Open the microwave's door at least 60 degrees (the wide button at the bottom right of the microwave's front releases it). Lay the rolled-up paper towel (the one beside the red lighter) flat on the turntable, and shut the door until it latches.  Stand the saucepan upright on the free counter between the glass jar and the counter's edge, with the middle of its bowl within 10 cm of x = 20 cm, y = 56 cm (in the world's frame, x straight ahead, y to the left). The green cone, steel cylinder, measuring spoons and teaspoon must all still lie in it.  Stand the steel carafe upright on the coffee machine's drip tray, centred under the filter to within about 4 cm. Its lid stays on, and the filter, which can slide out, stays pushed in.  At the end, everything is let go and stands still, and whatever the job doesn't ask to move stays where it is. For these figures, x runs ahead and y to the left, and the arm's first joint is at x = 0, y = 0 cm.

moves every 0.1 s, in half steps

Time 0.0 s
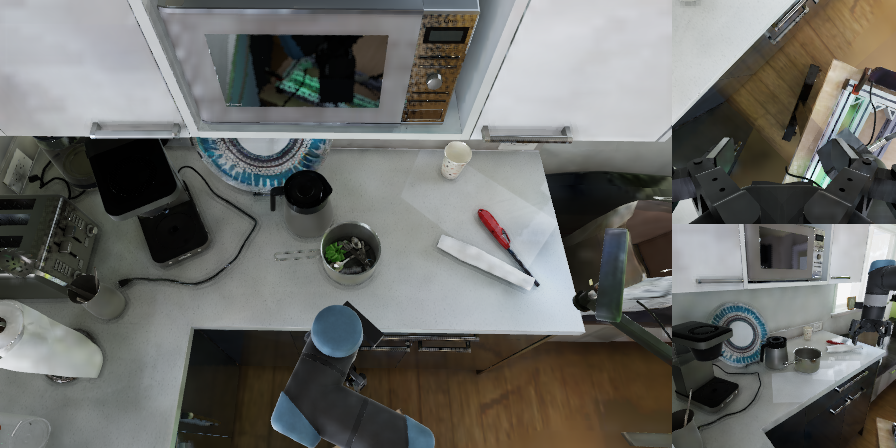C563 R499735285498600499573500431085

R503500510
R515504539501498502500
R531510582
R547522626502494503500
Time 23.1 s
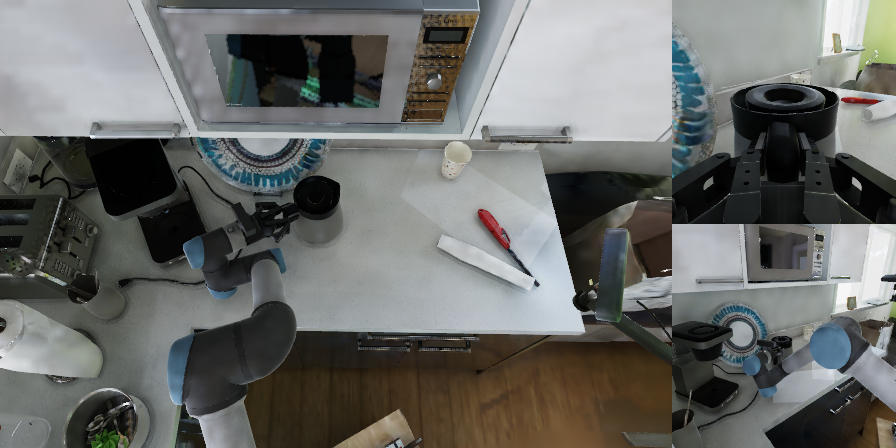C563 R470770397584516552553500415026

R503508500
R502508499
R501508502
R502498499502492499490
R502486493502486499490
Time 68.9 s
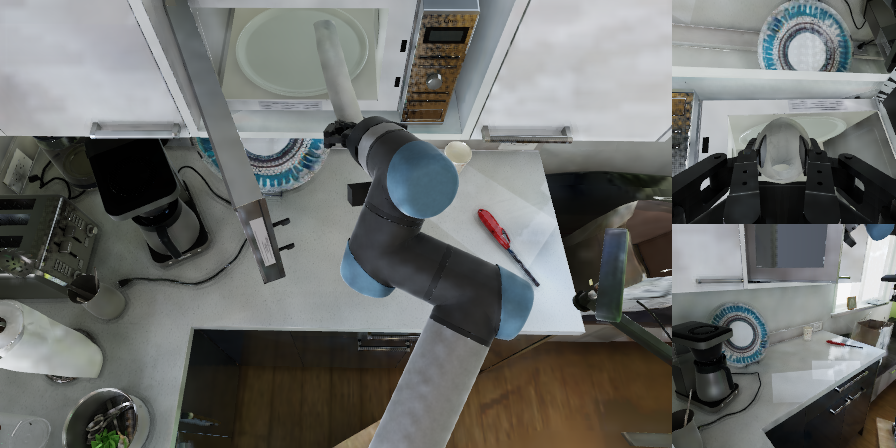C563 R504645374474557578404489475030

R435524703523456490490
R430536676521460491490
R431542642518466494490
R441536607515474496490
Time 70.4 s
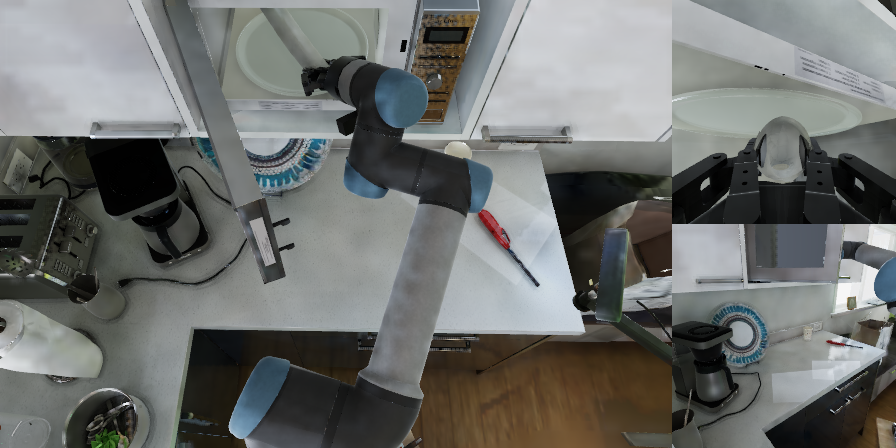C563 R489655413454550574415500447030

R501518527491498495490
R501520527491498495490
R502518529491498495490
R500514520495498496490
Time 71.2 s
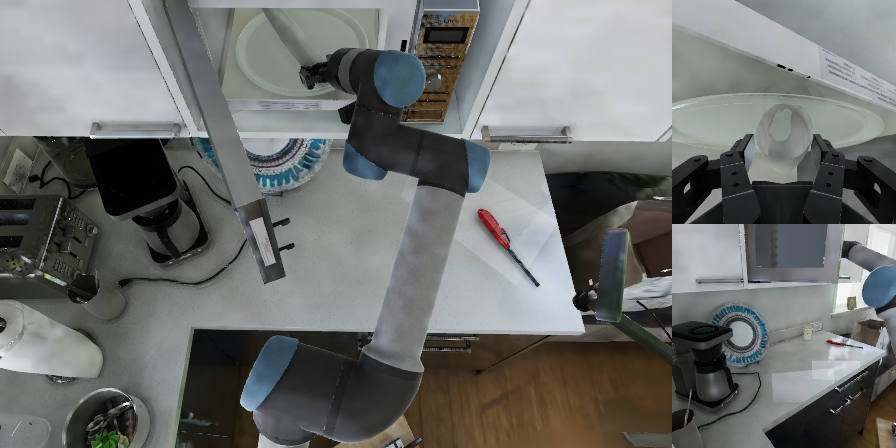C563 R489658418455556570416500446052

hold
hold
hold
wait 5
R505496491501504502500
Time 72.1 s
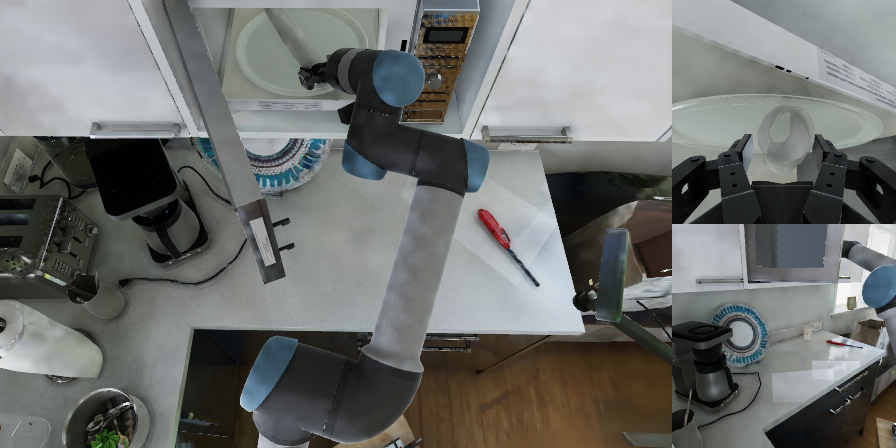C563 R489658418455556570416500446053

R512494480501506502500
R515492471501510502500
R517490469501510502500
R517490469501510502500
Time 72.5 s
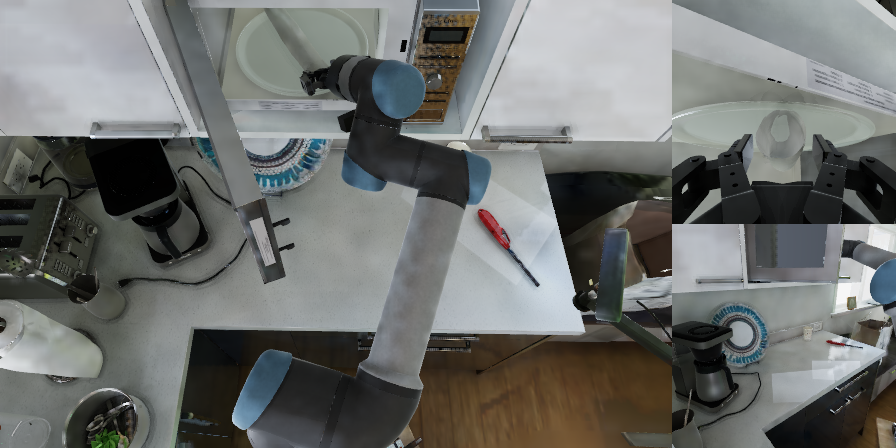C563 R491657413459555572413500450053

R518490471503510500500
R516492475502510499500
R512494483500508500500
R509492483
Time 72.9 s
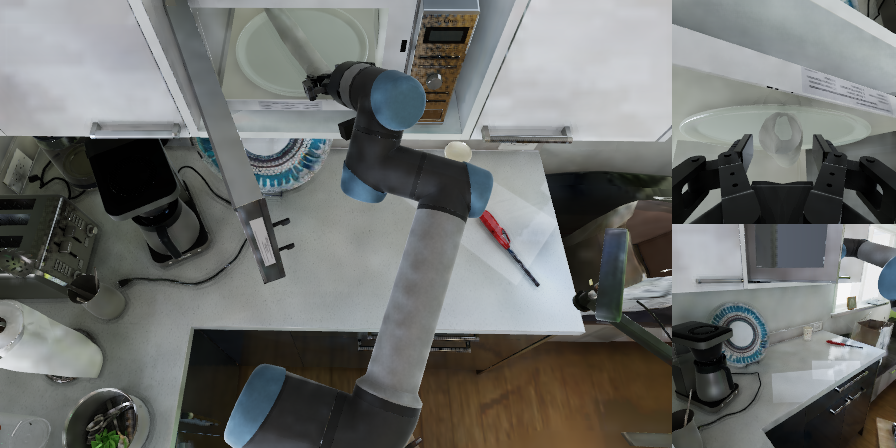C563 R493656409462555575411500455053

R508492481500506500500
R507492479500506500500
R506492482500508500500
R505492484
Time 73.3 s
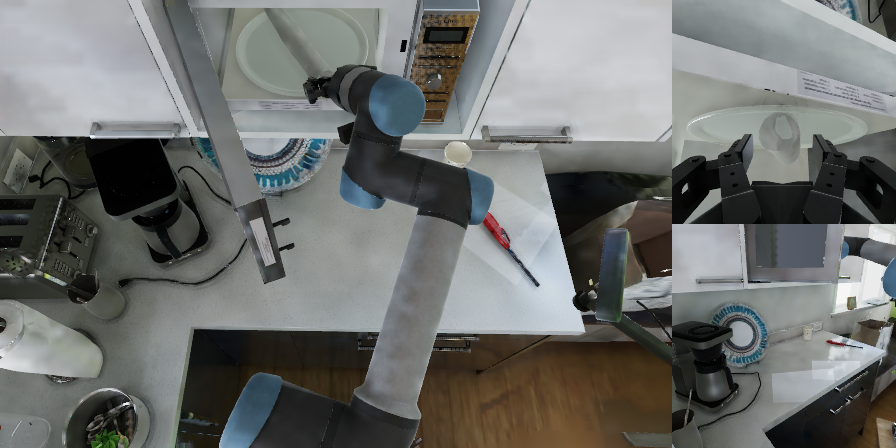C563 R494655406465555576409500458053

R505494484501506502500
R505494486
R505494486500506500500
R506494488
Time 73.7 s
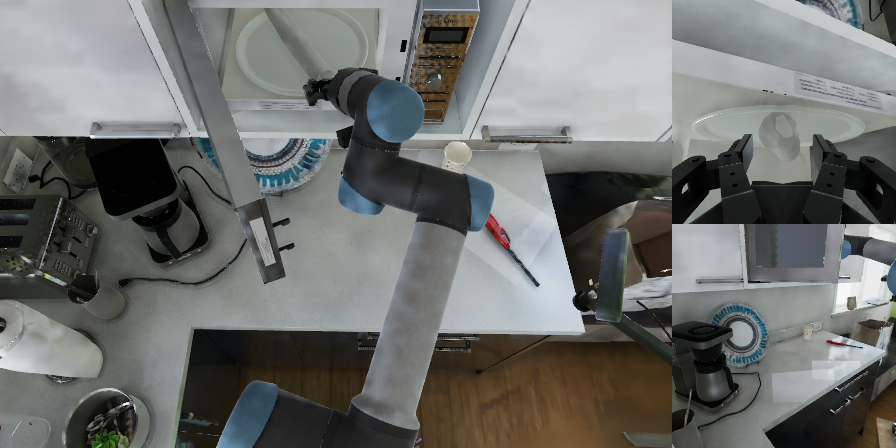C563 R495654404467555577408500460053

R504496492
R503490488500504500460
R504480482500508500460
R504478479500508500460
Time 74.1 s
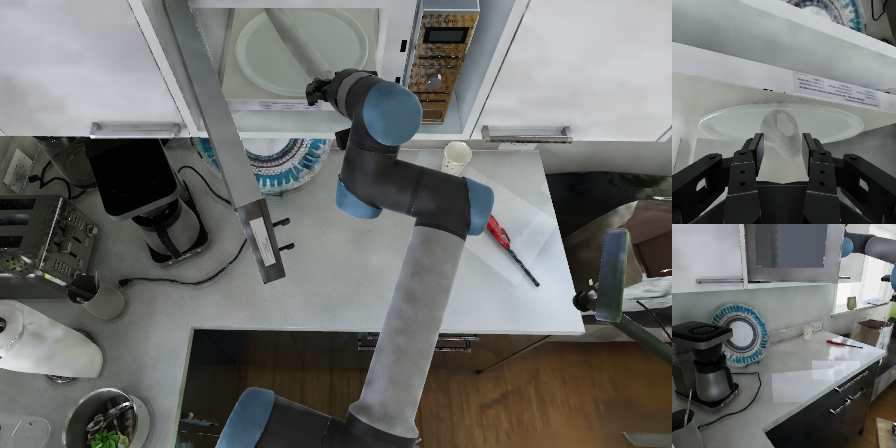C563 R495652402469555578407500463027

R501486489501504502465
R499496496501502502481
R499498498500500500491
R502498499
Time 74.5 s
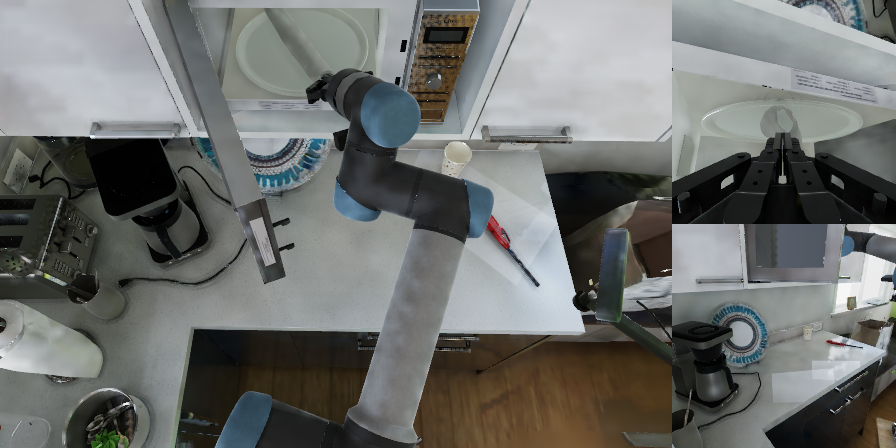C563 R495651401470555578407500464001

hold
hold
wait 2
R509498483496506501499
R532490437485524504499
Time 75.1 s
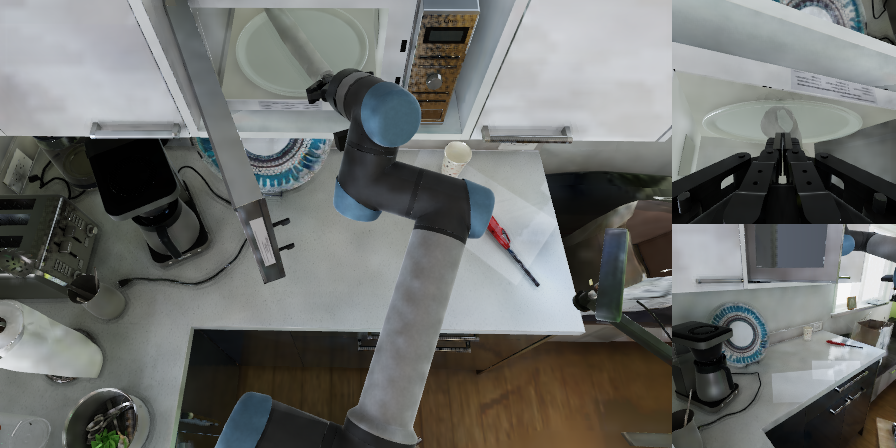C563 R496651399472556578406499466001

R562484368471548508499
R583484294459570509499
R589494233452584510499
R583506190452592507499
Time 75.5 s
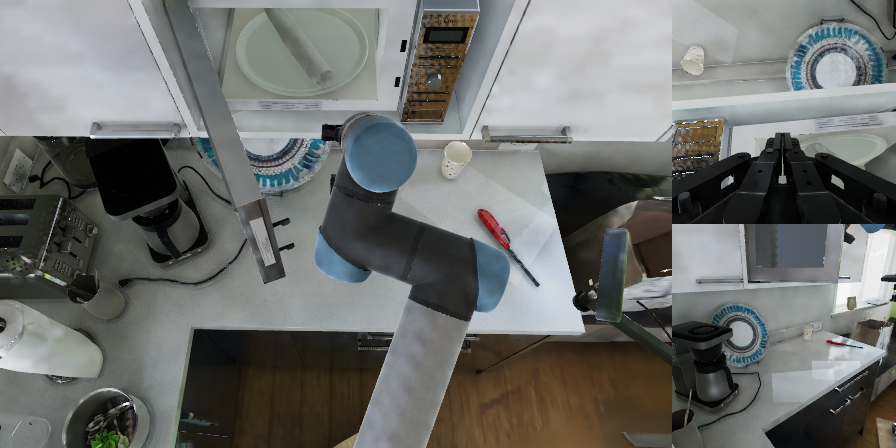C563 R510649361500574567401491511001

R551508293470560503499
R539516292474556500499
R529522290476556498499
R529528244472566497499
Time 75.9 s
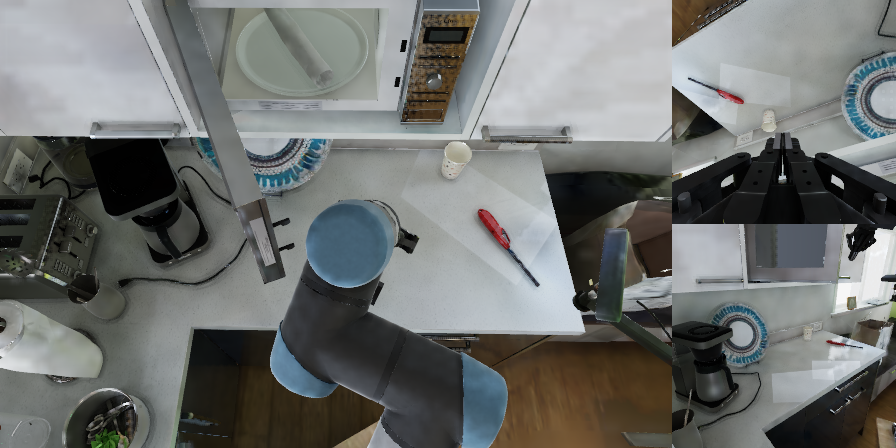C563 R518652319523585548413496549001

R515518331482544496499
R507508424492518499499
R502502483
hold
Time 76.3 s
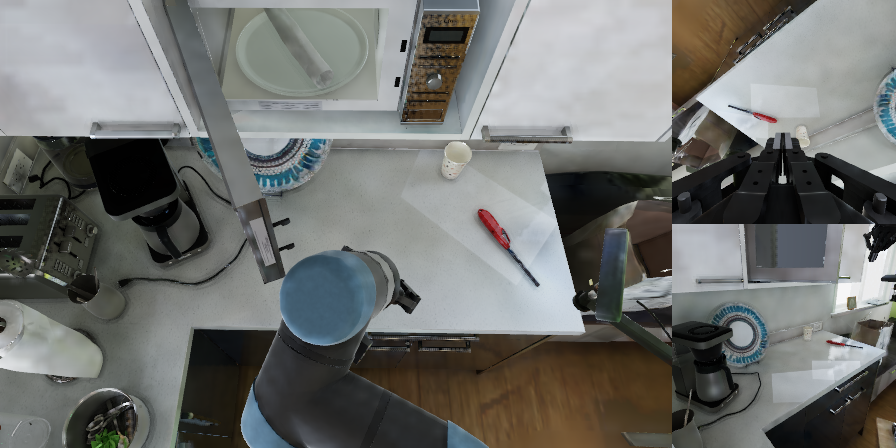C563 R519654304529587539420500560001

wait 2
R493500498
R470498498499502498499
R438496495
R407492491
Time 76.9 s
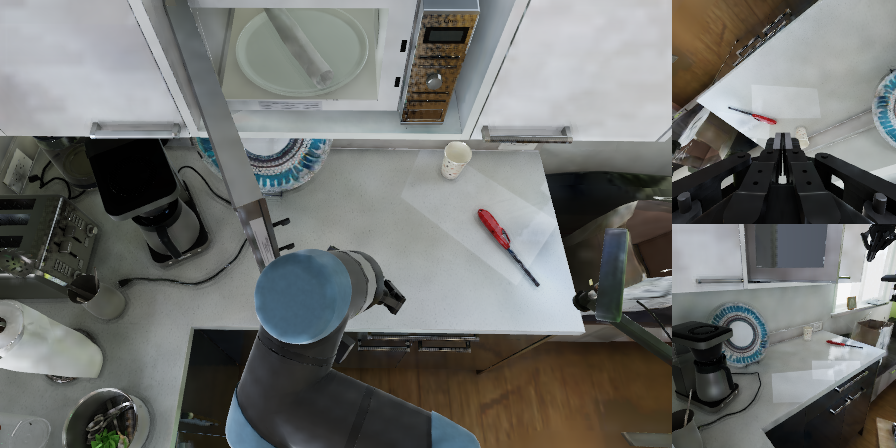C563 R512653304530587539421501561001

R387488482499500496499
R374484474501500494499
R367480466504500492499
R370476460509500493499
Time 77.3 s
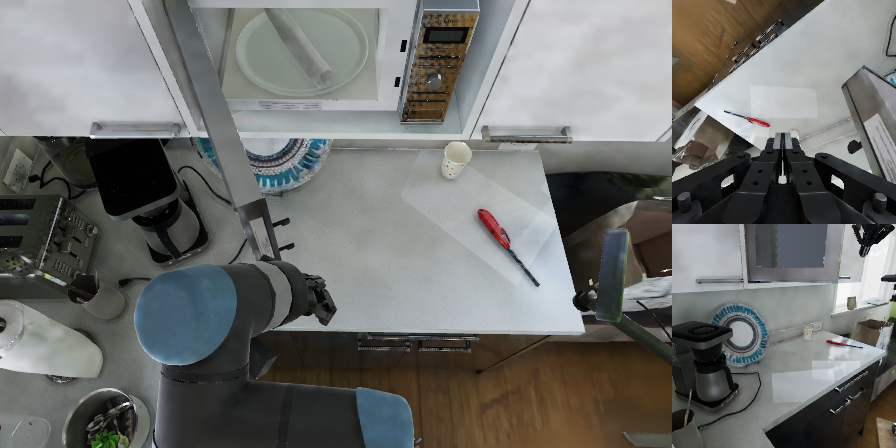C563 R490651299534586540421503561001

R379472455511500491499
R392472452512498493499
R410472456514498495499
R431478463512498496499
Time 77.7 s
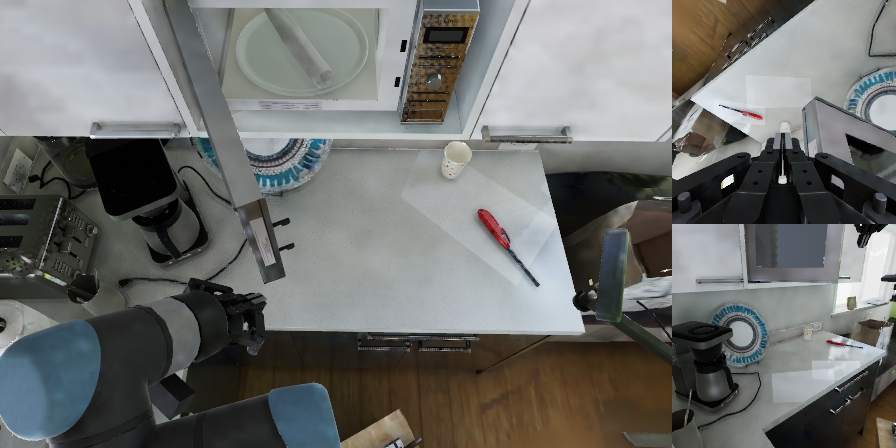C563 R471646291537581546421501561001

R459484476509498498499
R481492489
R496496498
hold
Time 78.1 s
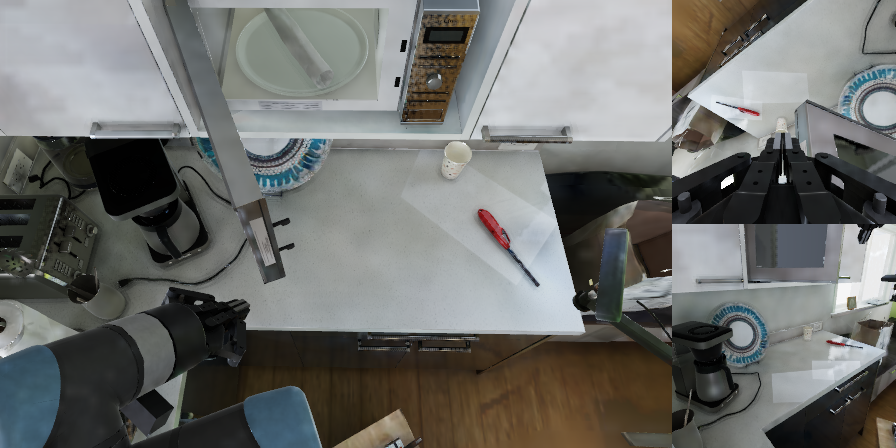C563 R468645289537579549420500560001

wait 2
R482508552502502496499
R441532668510504490499
R402568764519508485499
R424556696514506489499
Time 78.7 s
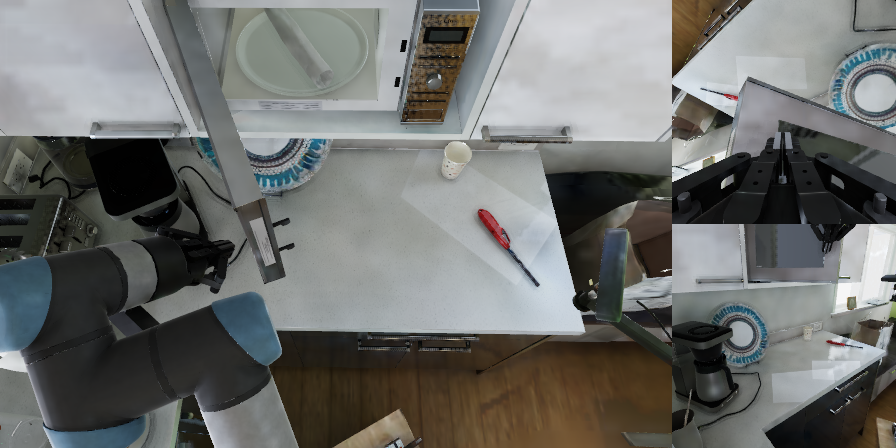C563 R457652318543573553422501563001

R447548627509504493499
R480518546
R483514536
hold
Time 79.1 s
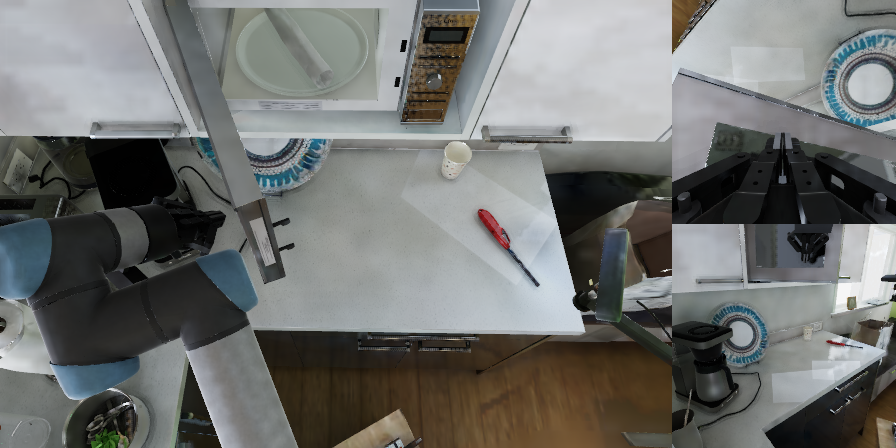C563 R452656329545571554423501563001

hold
hold
hold
R512500506
R523500510
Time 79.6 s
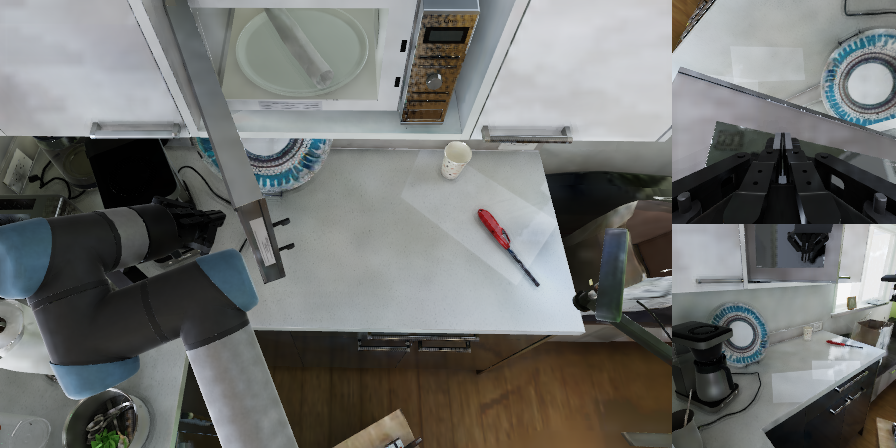C563 R453656329545571554423501563001

R526502510
R527502509500498500499
R529502511
R534500511500494500499
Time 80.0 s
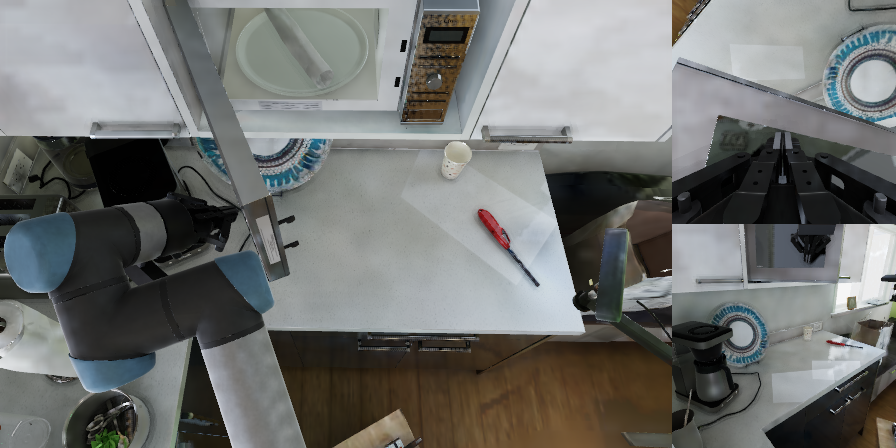C563 R458656331544571555422500562001

R531500511
R533500510500494500499
R533500513500496500499
R534500511500494500499
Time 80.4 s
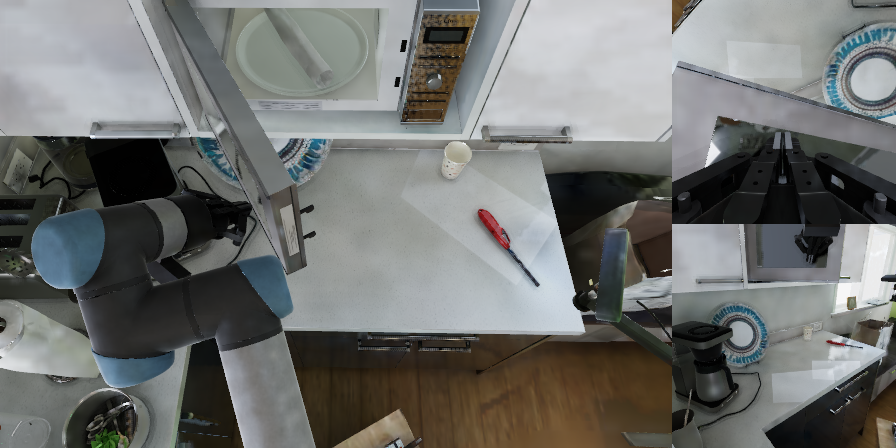C563 R463656334542571556420500560001

R525500509
R525502509500496500499
R524502512500496500499
R531502517500494500499
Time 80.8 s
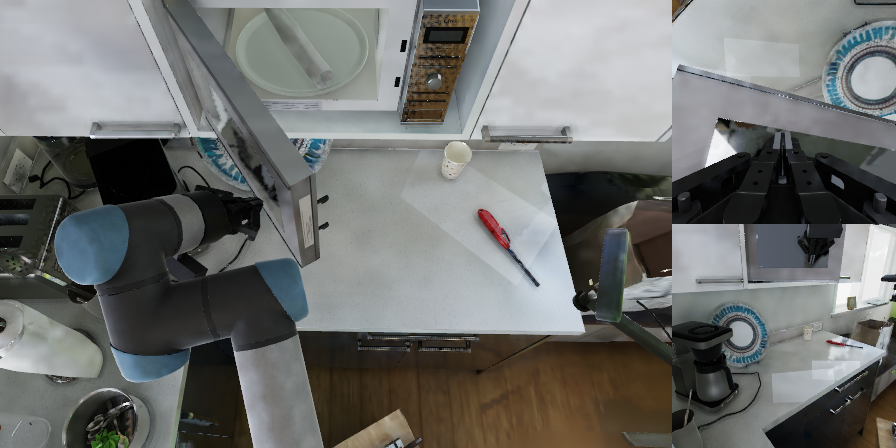C563 R467656336541571558418500558001

R531500517
R532500515500494500499
R531500514
R531502514500494500499
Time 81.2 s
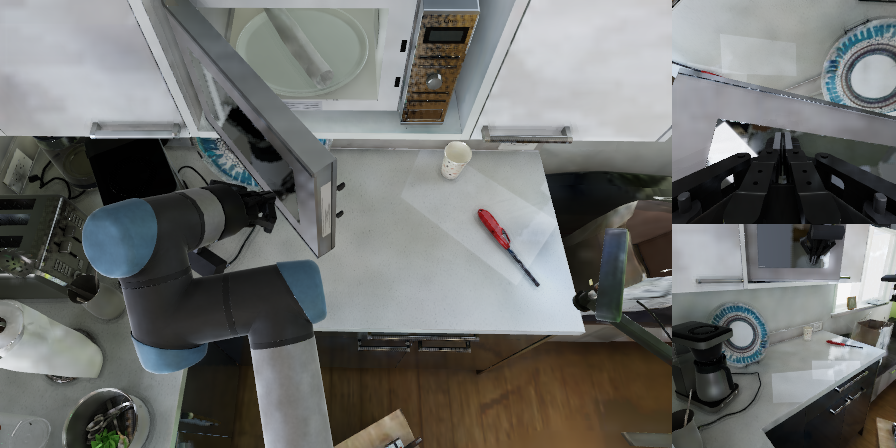C563 R472656339539571559416500555001

R520502510
R520502512500496500499
R522500516500496500499
R529502521500494500499
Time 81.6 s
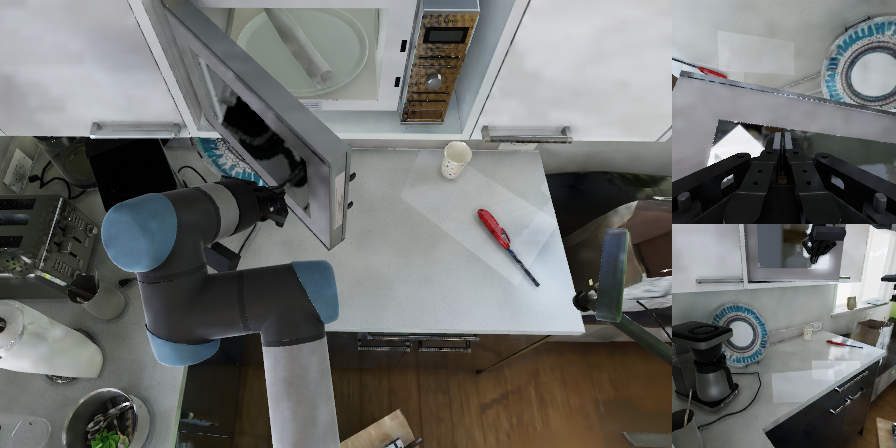C563 R476655341537570560415500553001

R527502522500494500499
R527504522500494500499
R527502522500494500499
R527502522
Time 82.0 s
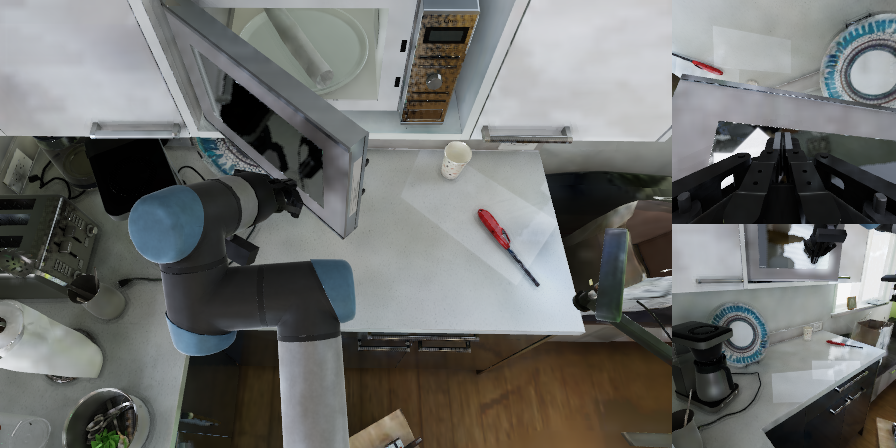C563 R481655345535570562413500549001

R519502515
R518502516497496500499
R519502521
R524502527500494500499
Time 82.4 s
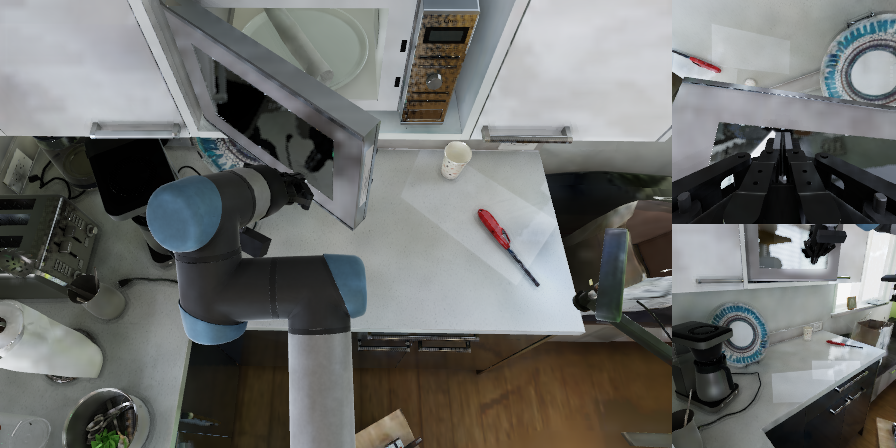C563 R484656348534571562412501547001

R525502526500494500499
R525500526500494500499
R525502526500494500499
R524502527
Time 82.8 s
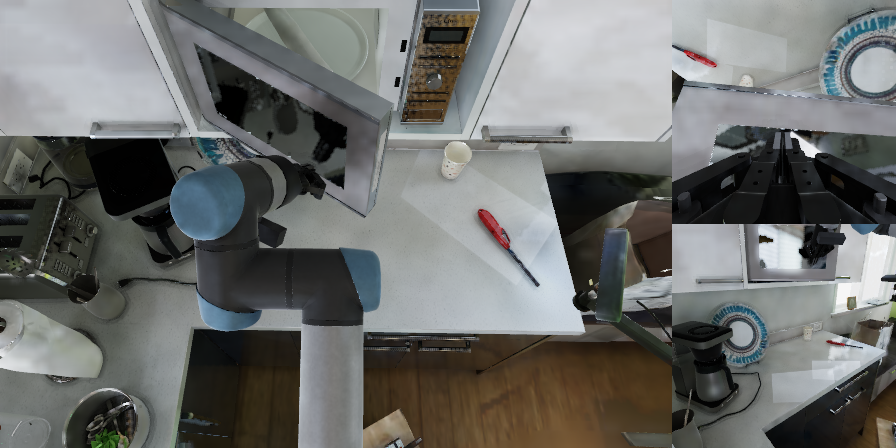C563 R488656353532571563410500544001

R516502518
R515502519500496500499
R516500521500494500499
R521500530500494500499
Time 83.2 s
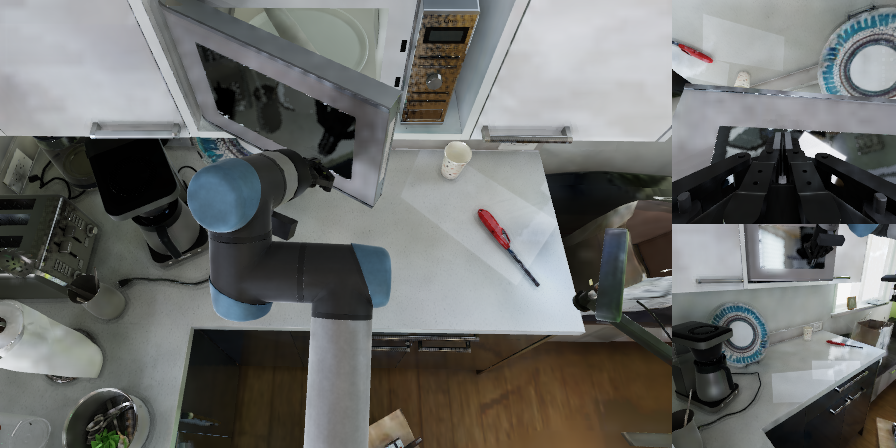C563 R491656356530570564409500542001

R521500530500494500499
R521500530
R521500530500494500499
R521500530500494500499
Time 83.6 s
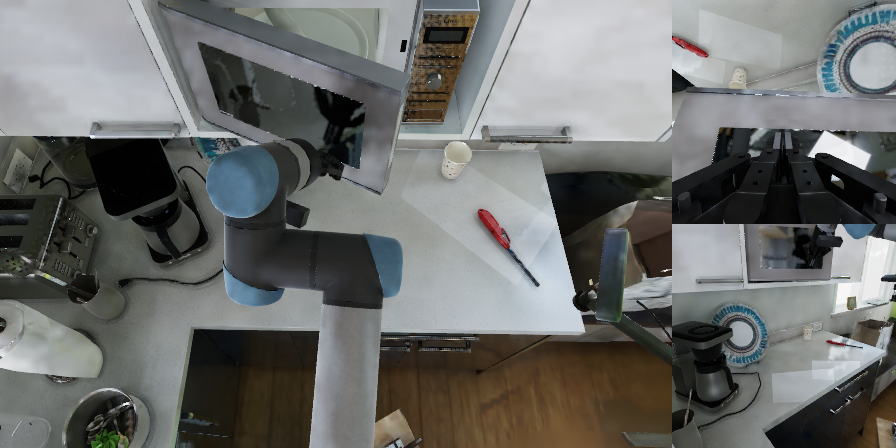C563 R494656361528571565408500539001

R515500519
R513498520
R513498523500496500499
R517500532
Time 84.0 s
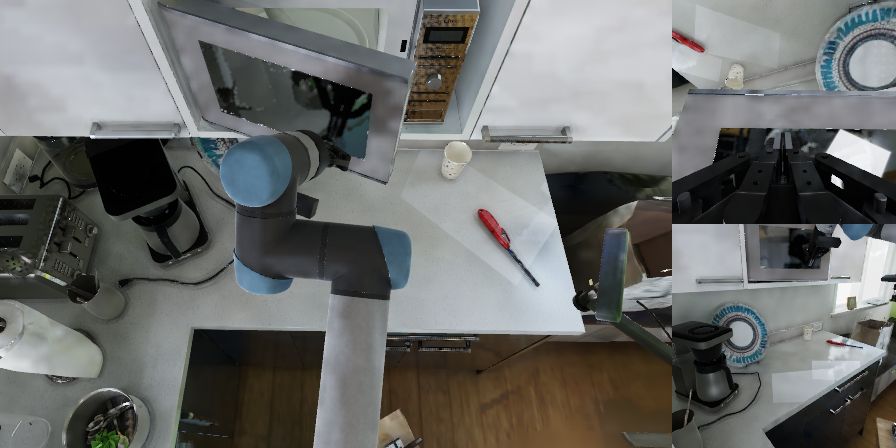C563 R496656365526571566407500536001

R516502531500494500499
R516500533500494500499
R515498532500492500499
R516498531
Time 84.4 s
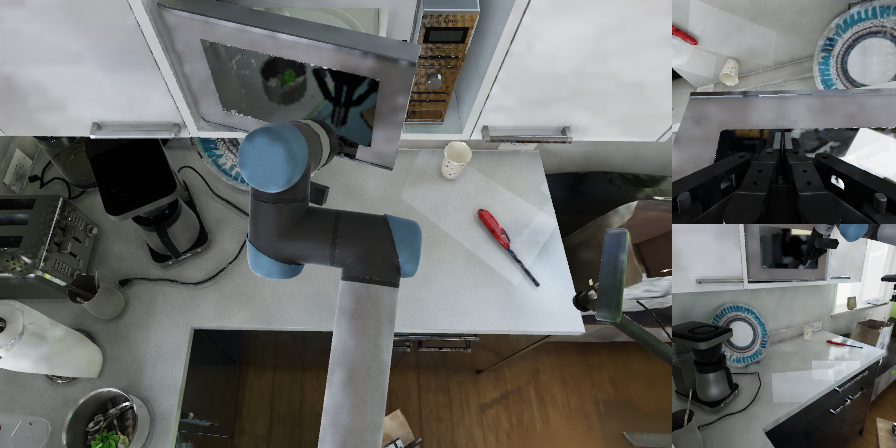C563 R498656371523571567405500533001

R515500529500496500499
R512502529500496500499
R509502528500494500499
R510500525
